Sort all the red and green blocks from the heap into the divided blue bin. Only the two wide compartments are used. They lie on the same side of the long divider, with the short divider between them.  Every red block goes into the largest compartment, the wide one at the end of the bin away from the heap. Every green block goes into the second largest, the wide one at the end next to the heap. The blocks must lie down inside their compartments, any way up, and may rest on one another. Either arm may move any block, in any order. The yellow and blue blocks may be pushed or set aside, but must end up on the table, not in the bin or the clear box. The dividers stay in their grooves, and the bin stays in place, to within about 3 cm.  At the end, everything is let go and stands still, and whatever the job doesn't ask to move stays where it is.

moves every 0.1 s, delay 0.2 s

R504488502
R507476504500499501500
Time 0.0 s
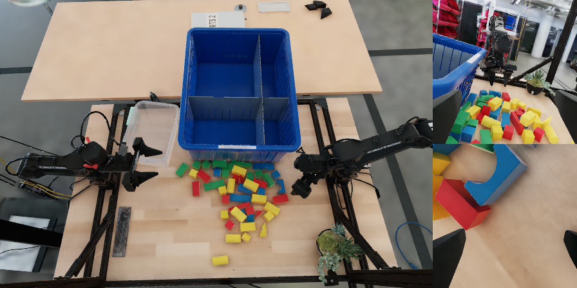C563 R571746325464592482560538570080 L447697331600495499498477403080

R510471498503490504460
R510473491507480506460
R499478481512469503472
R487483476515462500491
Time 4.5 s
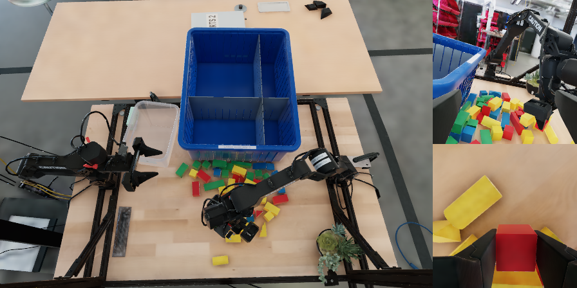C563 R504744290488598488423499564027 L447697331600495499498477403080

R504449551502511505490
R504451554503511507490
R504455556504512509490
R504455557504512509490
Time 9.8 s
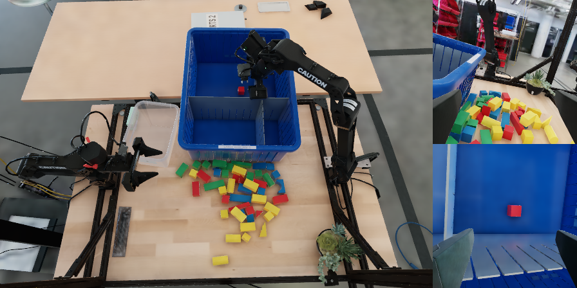C563 R526693412475589539490458590066 L447697331600495499498477403080

R512499427500471487500
R512500427499470488500
R513503427497470490500
R513504427496470492500
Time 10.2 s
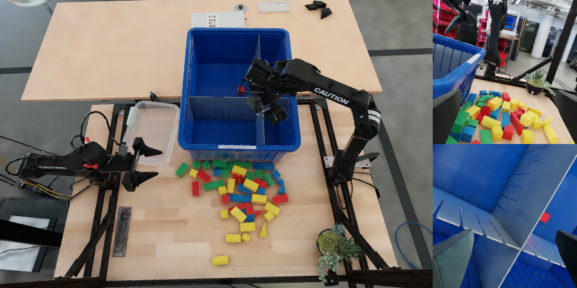C563 R531691383478592533449461577066 L447697331600495499498477403080

R514509427495469494500
R514512427494468494500
R515525433496467492500
R516535438498466491500
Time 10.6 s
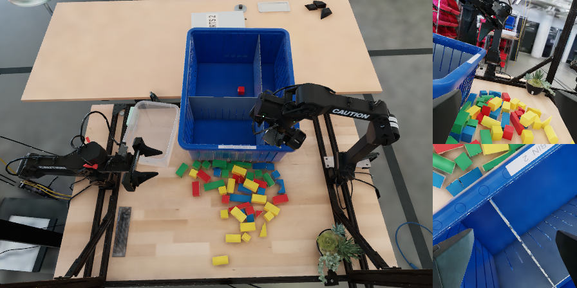C563 R538693354478596518418472550066 L447697331600495499498477403080

R517549449500469490500
R517556457500472489500
R518562463499478490500
R518562466498482491500
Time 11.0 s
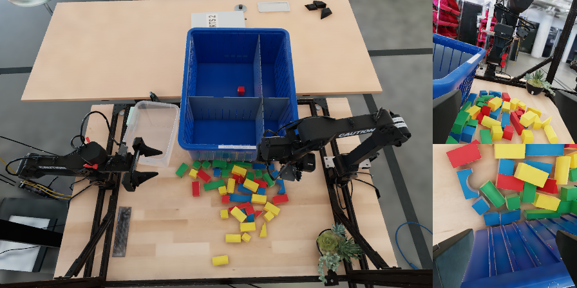C563 R545709330486599507402485509066 L447697331600495499498477403080

R516557472498487493500
R514549476498490495500
R511537482498493497500
R508527486498495497500
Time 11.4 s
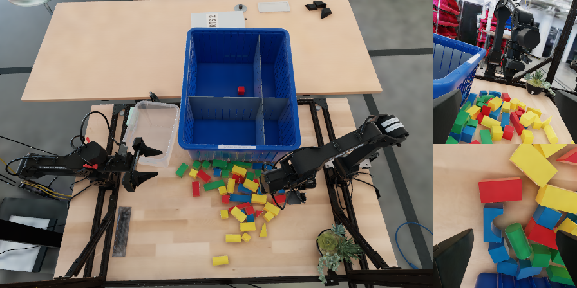C563 R553732318496600502401497486066 L447697331600495499498477403080

R503513493499497499500
R501504497
hold
hold
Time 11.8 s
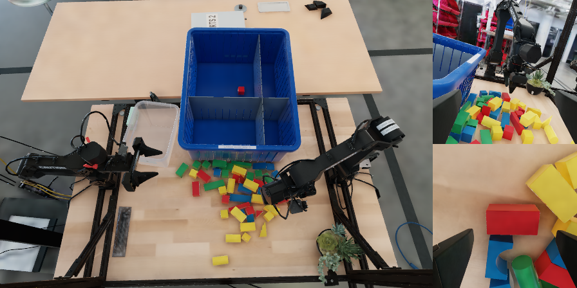C563 R556741313499600500402499480066 L447697331600495499498477403080

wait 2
R500509501
R499517501
R499522500
R500523500
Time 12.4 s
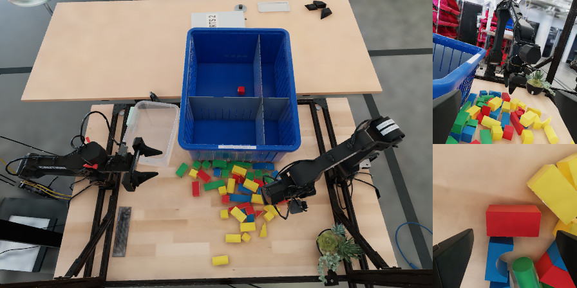C563 R556743314499600500402499480066 L447697331600495499498477403080

R500521500
R499518500
R499510500500500501473
R500503500500500501473
